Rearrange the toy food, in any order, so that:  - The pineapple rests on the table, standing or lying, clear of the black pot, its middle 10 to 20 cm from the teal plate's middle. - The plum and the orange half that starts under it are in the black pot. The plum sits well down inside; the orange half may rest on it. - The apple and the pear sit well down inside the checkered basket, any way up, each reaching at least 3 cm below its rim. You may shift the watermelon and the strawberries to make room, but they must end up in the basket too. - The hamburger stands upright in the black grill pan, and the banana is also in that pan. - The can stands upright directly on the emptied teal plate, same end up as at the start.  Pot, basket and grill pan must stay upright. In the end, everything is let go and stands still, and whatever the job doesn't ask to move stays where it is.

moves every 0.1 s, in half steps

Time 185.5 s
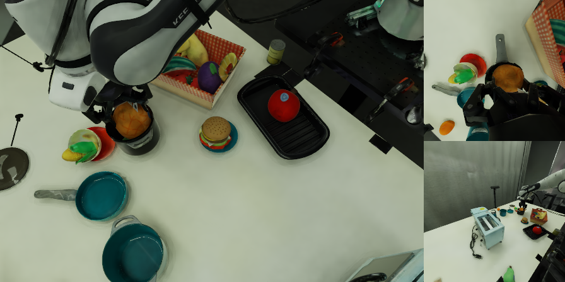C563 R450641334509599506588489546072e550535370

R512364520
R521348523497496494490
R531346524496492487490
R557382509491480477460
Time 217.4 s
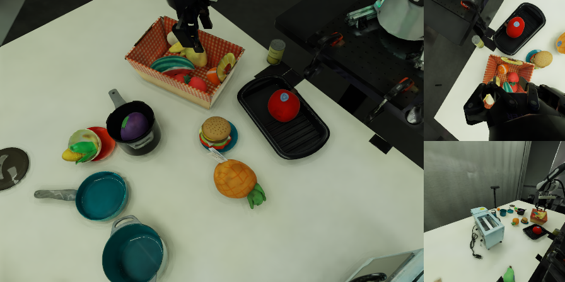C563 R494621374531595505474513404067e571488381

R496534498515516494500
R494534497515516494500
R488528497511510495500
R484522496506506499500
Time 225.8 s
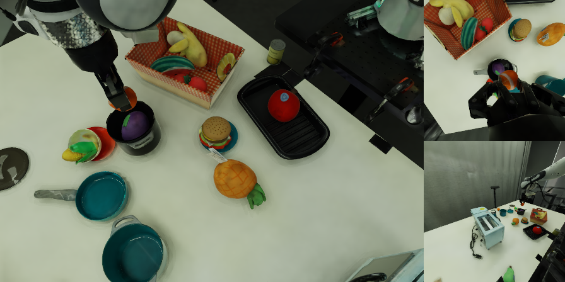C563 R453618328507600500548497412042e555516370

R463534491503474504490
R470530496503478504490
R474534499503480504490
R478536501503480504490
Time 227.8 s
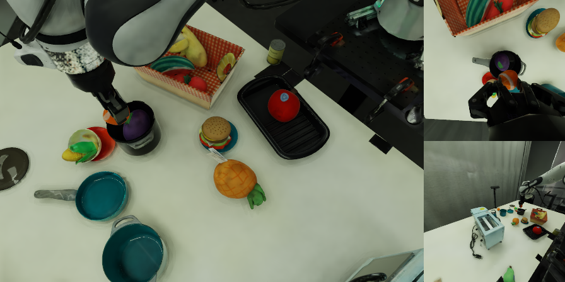C563 R447628327500600501568501427041e552524369

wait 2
R504498500
R506500503
R506500503
R506500503
R506500503
R506500503
R508504501500488498490
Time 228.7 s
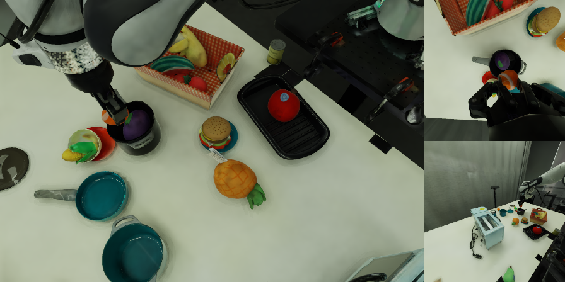C563 R447628326500600501568501427041e552525369

R512508499500474498490
R516514498500460498490
R516518498500450498490
R514532498500462500490
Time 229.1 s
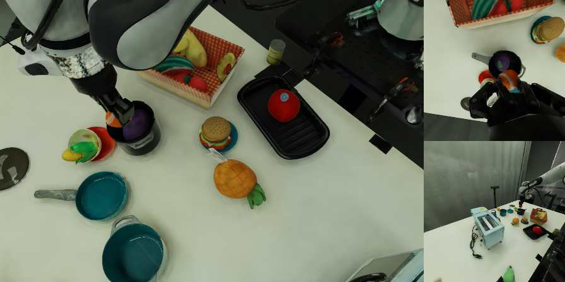C563 R449630326501600501580500440041e552525370

R510542499500478502490
R504548499498488502490
R502546498498494502490
R498538498
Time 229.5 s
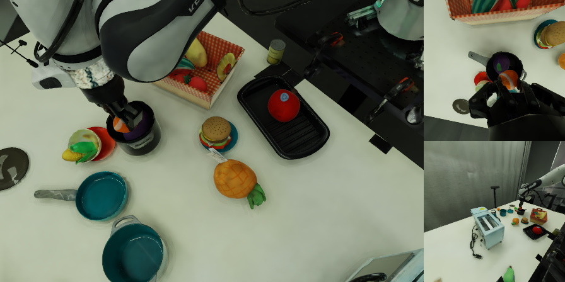C563 R451636326502600502584499446041e552527369

R496528498
R493522495
R493520495
R493520495
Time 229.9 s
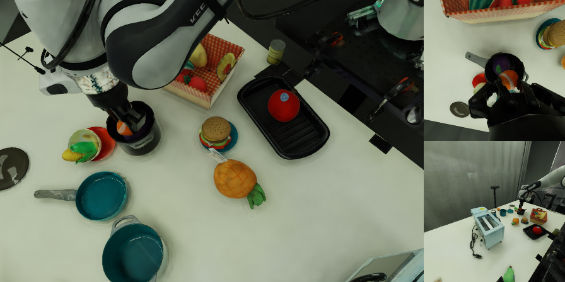C563 R451639326502600502584499446041e551529369

R491518495
R491514495
R491508495
R489504495497498506490
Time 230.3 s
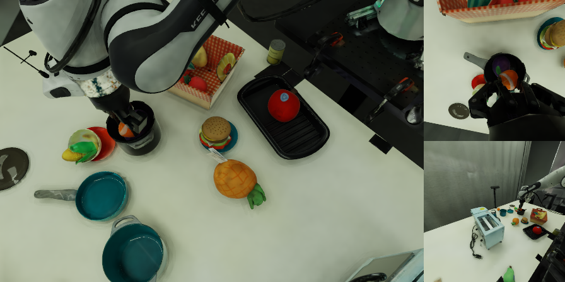C563 R451641326502600502584499446041e551530369

R489502495497498506490
R491502495
R493502495
R495502495500498502520
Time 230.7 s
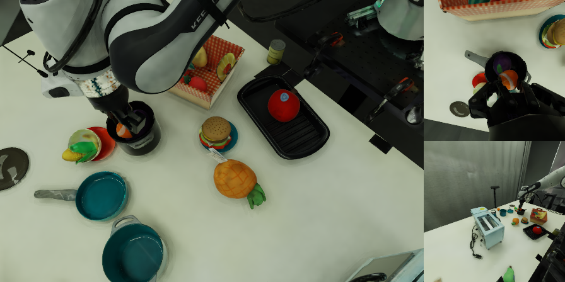C563 R450641326501600501584500446041e551530369

R498500498500498502520
R498498500500500502520
R498498500500500500512
hold
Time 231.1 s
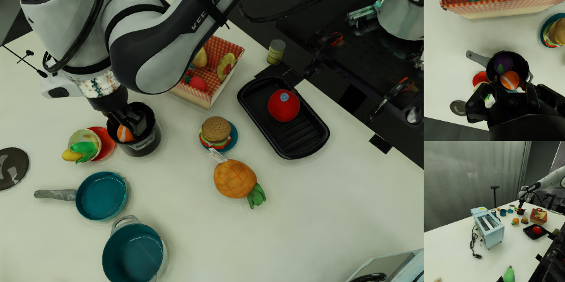C563 R450641325500600501585501447061e551530369

hold
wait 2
R502472500
R502446500
R508422503500512498500
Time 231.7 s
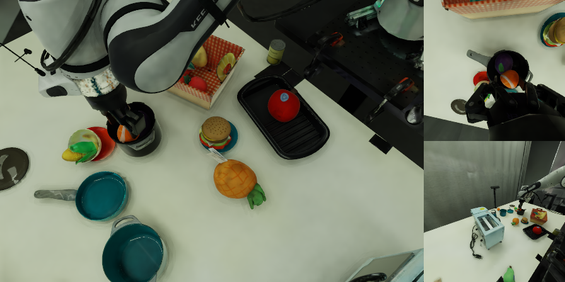C563 R449639325499600500584501447061e551528369

R515404506500524498500
R545412514502540496527
R574426523503550494527
R601448530503552494525
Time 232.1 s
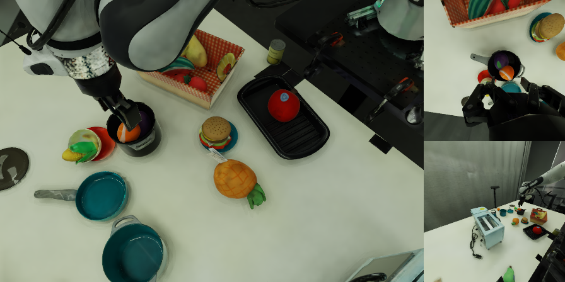C563 R451629325499600500576501435079e554520370

R617460534502552496515
R624468537502548498505
R630472542502544498500
R632476544502540498500
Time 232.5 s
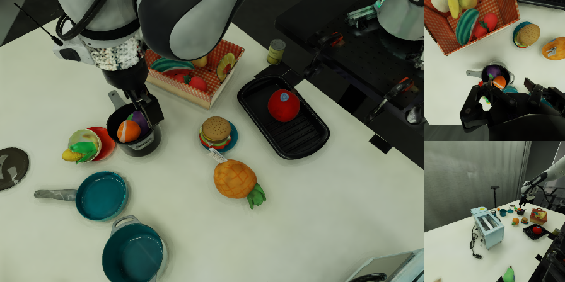C563 R464626327500600501562501421088e561506370

R629476546500538500500
R629478546500540500500
R627480546500542500500
R628480544500546500500
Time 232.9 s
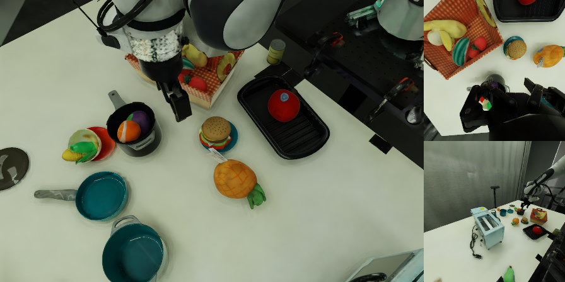C563 R479626332501600502549501413088e569495371

R626480542500546500500
R624480541498548502500
R622480541498548502500
R622480541498548502500
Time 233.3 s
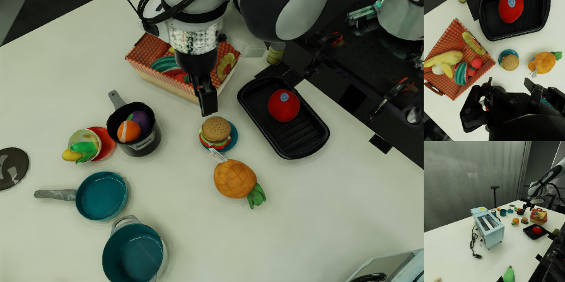C563 R494626336501600502531502405088e577487372

R620480541498548502500
R620482539498548502500
R620482539498548502500
R620482539498546502500
